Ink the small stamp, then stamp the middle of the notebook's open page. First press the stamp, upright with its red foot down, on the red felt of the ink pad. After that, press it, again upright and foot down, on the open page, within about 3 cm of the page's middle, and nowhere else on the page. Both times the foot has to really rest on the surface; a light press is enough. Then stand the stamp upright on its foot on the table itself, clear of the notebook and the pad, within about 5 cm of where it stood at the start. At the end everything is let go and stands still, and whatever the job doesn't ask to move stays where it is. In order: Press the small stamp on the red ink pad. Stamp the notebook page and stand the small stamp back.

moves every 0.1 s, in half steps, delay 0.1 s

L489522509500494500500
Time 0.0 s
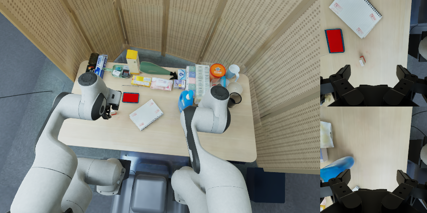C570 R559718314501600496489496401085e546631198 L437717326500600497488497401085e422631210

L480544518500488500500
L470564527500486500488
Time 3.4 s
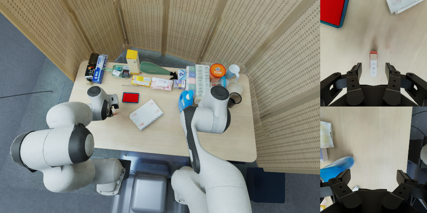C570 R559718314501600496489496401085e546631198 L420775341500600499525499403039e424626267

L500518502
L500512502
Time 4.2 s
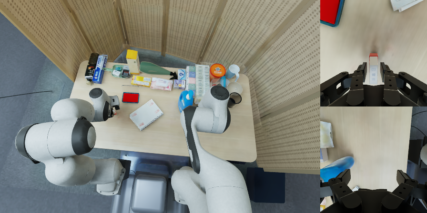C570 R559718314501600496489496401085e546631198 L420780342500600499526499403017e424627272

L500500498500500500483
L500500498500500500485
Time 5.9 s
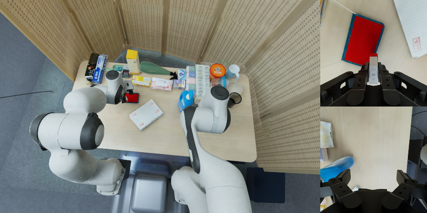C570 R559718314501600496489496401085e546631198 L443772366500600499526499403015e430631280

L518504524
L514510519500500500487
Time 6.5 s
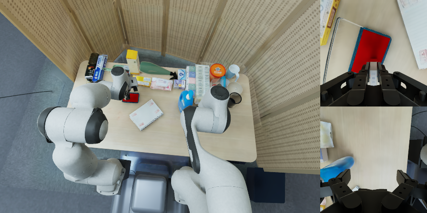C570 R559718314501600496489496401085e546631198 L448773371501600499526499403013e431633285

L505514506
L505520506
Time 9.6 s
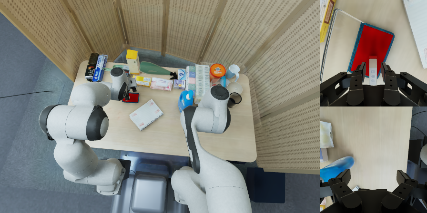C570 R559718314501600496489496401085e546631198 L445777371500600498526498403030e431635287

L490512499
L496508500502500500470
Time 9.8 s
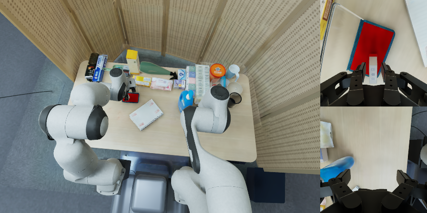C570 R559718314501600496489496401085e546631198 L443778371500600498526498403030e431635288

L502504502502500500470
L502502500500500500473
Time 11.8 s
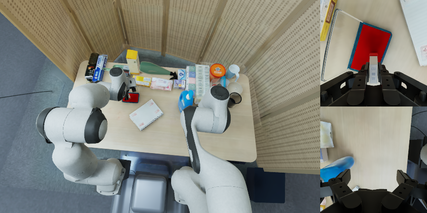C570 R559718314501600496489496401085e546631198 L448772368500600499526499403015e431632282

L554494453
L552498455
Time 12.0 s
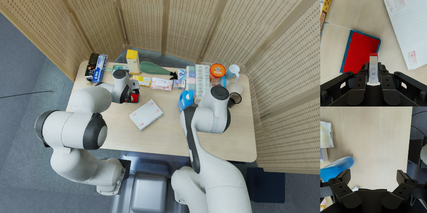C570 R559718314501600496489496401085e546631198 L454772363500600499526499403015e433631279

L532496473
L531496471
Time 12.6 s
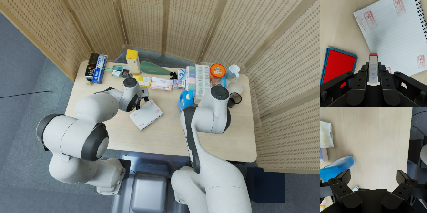C570 R559718314501600496489496401085e546631198 L468771351500600499526499403015e435629273

L531500471
L546500459
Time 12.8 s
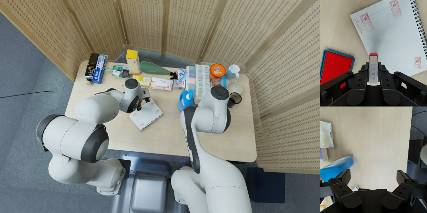C570 R559718314501600496489496401085e546631198 L470772348500600499526498403015e436628272

L537498468
L520502480
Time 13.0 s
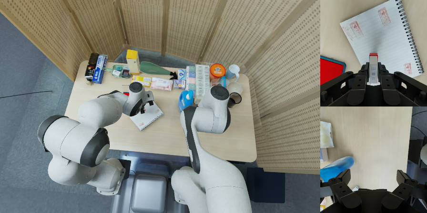C570 R559718314501600496489496401085e546631198 L475771345500600499526499403015e437628271

L519506484
L519506486
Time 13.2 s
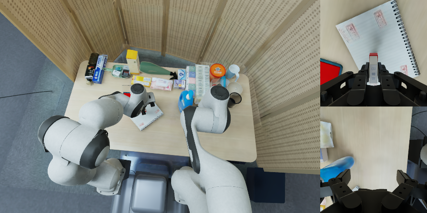C570 R559718314501600496489496401085e546631198 L476772343500600499526499403015e437628270

L515506489
L509504493
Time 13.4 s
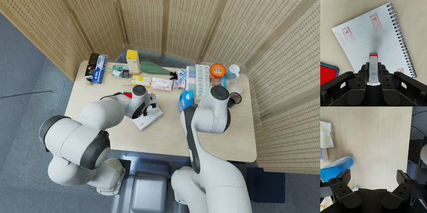C570 R559718314501600496489496401085e546631198 L478773342500600499526499403015e438628270

L507508493
L508510495
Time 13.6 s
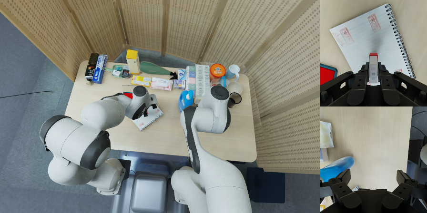C570 R559718314501600496489496401085e546631198 L479773341500600499526499403015e438628271

L506514495
L506512497
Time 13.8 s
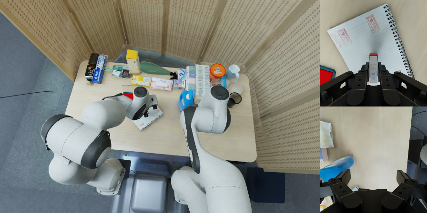C570 R559718314501600496489496401085e546631198 L480774340500600499526499403015e438628271

L504506500
hold
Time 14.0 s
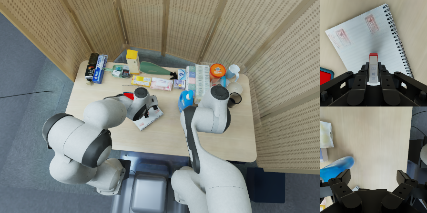C570 R559718314501600496489496401085e546631198 L480775340500600499526499403015e439629272

hold
hold
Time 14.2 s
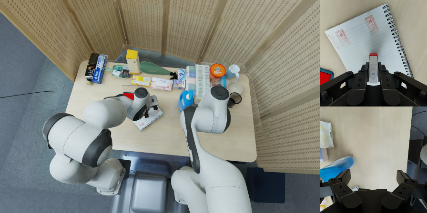C570 R559718314501600496489496401085e546631198 L480775340500600499526499403015e439629272

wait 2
L498504500
L500510500
L500516500
L500518500
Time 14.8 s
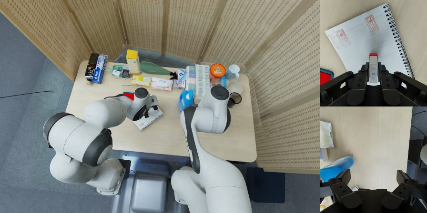C570 R559718314501600496489496401085e546631198 L480777340500600499526499403015e439629273

L500514502
L500508502
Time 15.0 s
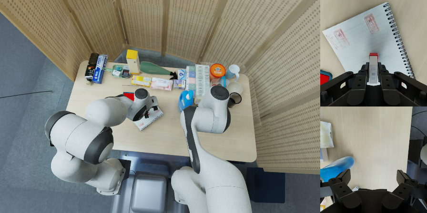C570 R559718314501600496489496401085e546631198 L480778340500600499526499403015e439630274

L500506500
L500506500
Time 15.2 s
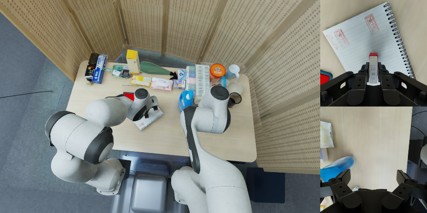C570 R559718314501600496489496401085e546631198 L480778340500600499526499403015e439629273

L500506500
L500506500
L500506500
L500506500
L500506500
L496488500
L490470501
L464460499
L441466496
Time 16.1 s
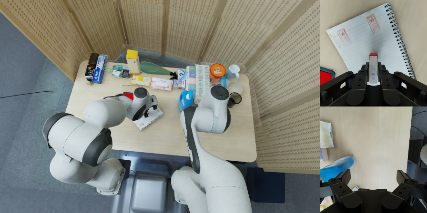C570 R559718314501600496489496401085e546631198 L478773341500600500526500403015e437628270

L427488497
L430498499
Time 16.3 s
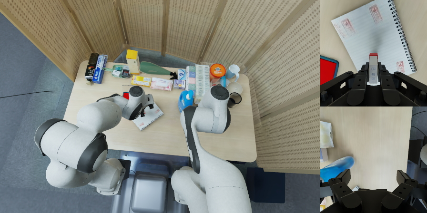C570 R559718314501600496489496401085e546631198 L469771341500600499526499404015e435626267

L432500500
L454498498
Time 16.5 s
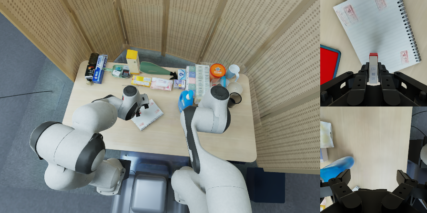C570 R559718314501600496489496401085e546631198 L462771341500600499526499403015e433626265

L452498499
L446498499
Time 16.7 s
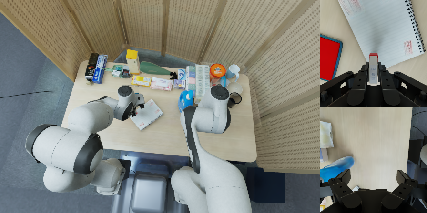C570 R559718314501600496489496401085e546631198 L458771341500600499526499403015e432625264

L424500499
L448498499
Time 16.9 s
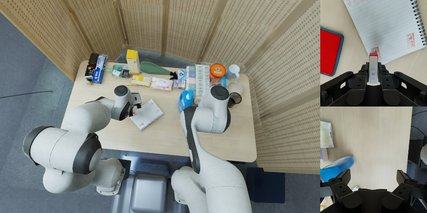C570 R559718314501600496489496401085e546631198 L450771341500600499526499404015e430625263

L458500498
L450500501
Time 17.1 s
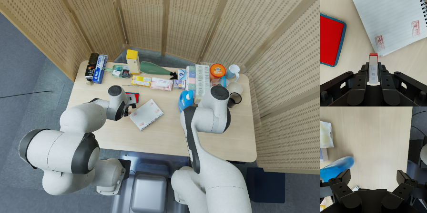C570 R559718314501600496489496401085e546631198 L446771341500600499526499403015e429625263

L424500501
L446498499
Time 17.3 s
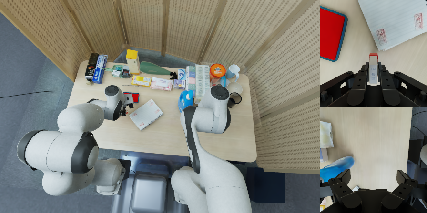C570 R559718314501600496489496401085e546631198 L438771341500600499526499404015e428625262

L456500498
L448504499
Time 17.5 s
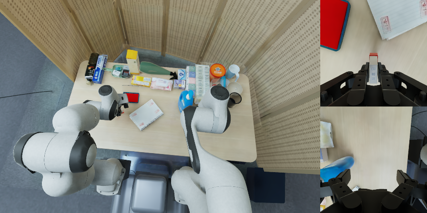C570 R559718314501600496489496401085e546631198 L435771341500600499526499403015e427625262

L430508501
L446508501
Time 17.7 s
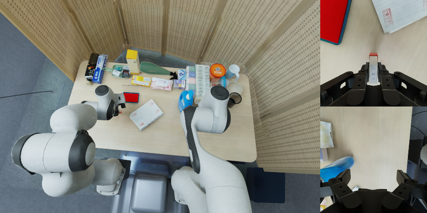C570 R559718314501600496489496401085e546631198 L426772341500600499527499404015e426625262

L474516500
L482520502
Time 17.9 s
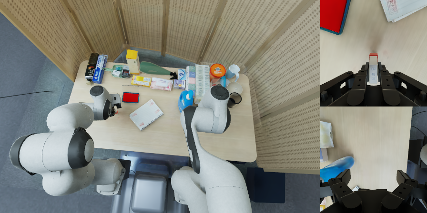C570 R559718314501600496489496401085e546631198 L423773341500600499526499403015e425625264

L478524502
L482516502
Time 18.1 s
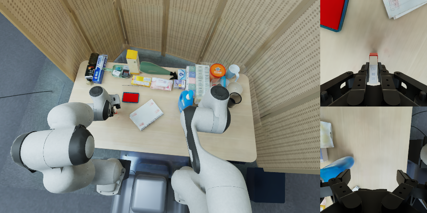C570 R559718314501600496489496401085e546631198 L421775341500600499526499403015e425626266

L492514501
L498514500
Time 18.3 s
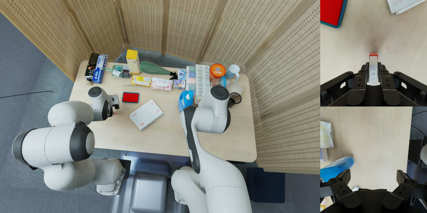C570 R559718314501600496489496401085e546631198 L420776341500600499526499403015e424626268

L500518500
L500514502
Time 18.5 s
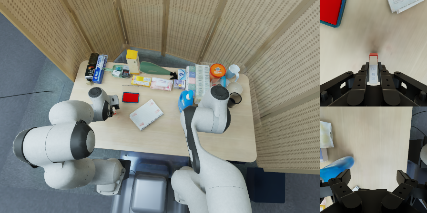C570 R559718314501600496489496401085e546631198 L420778341500600499526499403015e424627269

L500512502
L502512502
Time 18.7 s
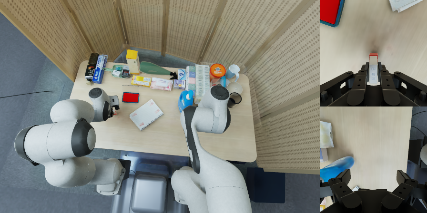C570 R559718314501600496489496401085e546631198 L420779341500600499526499403015e425627271

L502508500
hold
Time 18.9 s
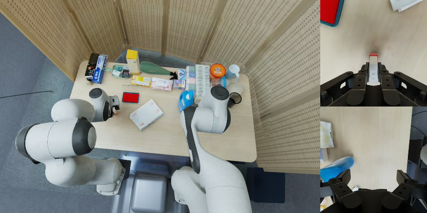C570 R559718314501600496489496401085e546631198 L420780341500600499526499403015e425627272

hold
hold
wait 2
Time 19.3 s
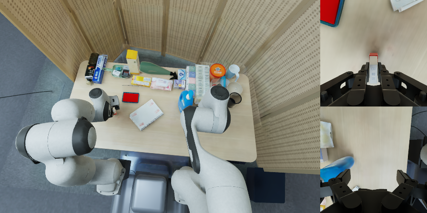C570 R559718314501600496489496401085e546631198 L420780341500600499526499403015e425627272

hold
hold
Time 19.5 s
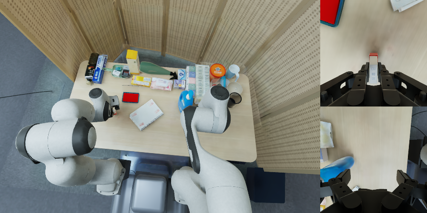C570 R559718314501600496489496401085e546631198 L420780341500600499526499403015e425627272

L502502500500500500528
L502502500500500500528
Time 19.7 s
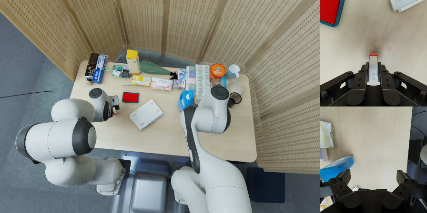C570 R559718314501600496489496401085e546631198 L420780341500600499526499403015e425627272

L502502500500500500536
L500496502500500500527
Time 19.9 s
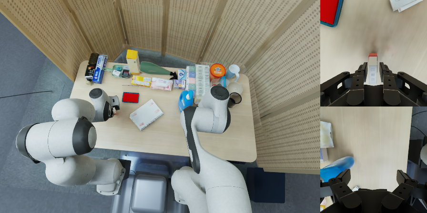C570 R559718314501600496489496401085e546631198 L420781341500600499526499403033e425627272

L498466500500500500535
L500440500500500500526
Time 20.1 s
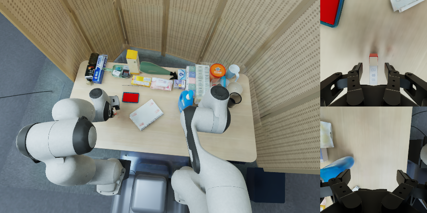C570 R559718314501600496489496401085e546631198 L420779342500600499526499403051e425627269

L498402498500500500534
L497390494498500500525
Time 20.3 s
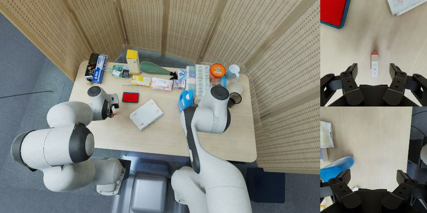C570 R559718314501600496489496401085e546631198 L420770342501600500526500403069e424625260

L497430494498500502516
L498480496498500502507
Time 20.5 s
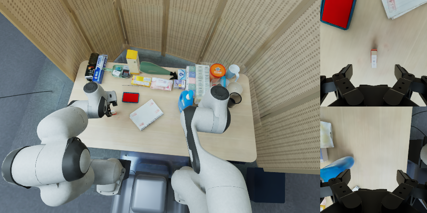C570 R559718314501600496489496401085e546631198 L420759342501600499526499403085e424623252

L498516498
L498508502
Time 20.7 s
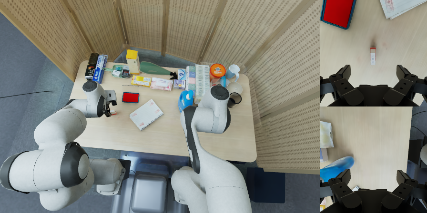C570 R559718314501600496489496401085e546631198 L420762341500600498526499403085e424623251

L498494502
hold
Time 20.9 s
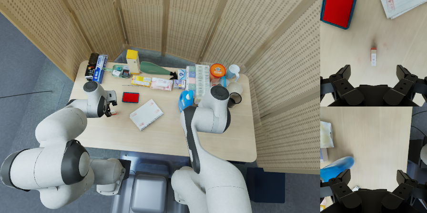C570 R559718314501600496489496401085e546631198 L420761342500600499526499403085e424623252

hold
hold
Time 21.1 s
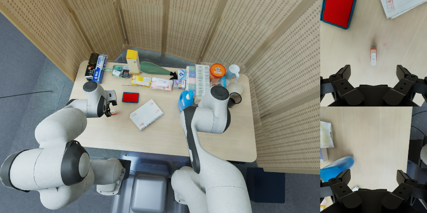C570 R559718314501600496489496401085e546631198 L420761342500600499526499403085e424623251

hold
hold
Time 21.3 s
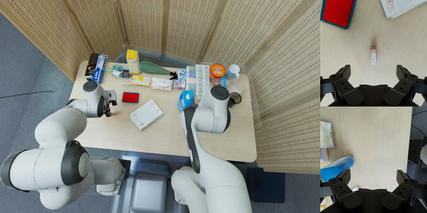C570 R559718314501600496489496401085e546631198 L420761342500600499526499403085e424623251

hold
hold
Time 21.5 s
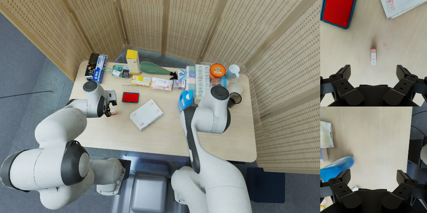C570 R559718314501600496489496401085e546631198 L420761342500600499526499403085e424623251

hold
hold
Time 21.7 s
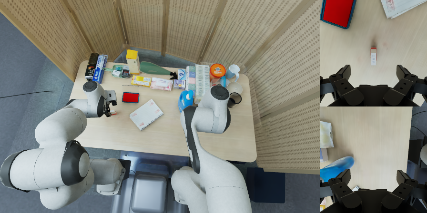C570 R559718314501600496489496401085e546631198 L420761342500600499526499403085e424623251

hold
hold
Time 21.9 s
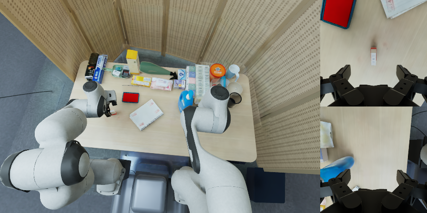C570 R559718314501600496489496401085e546631198 L420761342500600499526499403085e424623251

hold
hold
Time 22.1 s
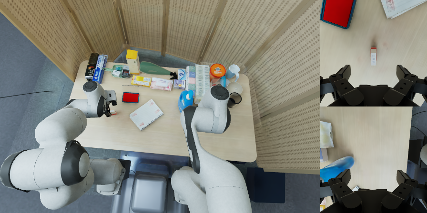C570 R559718314501600496489496401085e546631198 L420761342500600499526499403085e424623251

hold
hold
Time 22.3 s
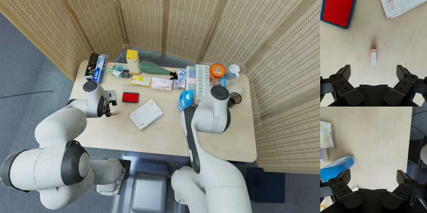C570 R559718314501600496489496401085e546631198 L420761342500600499526499403085e424623251

done
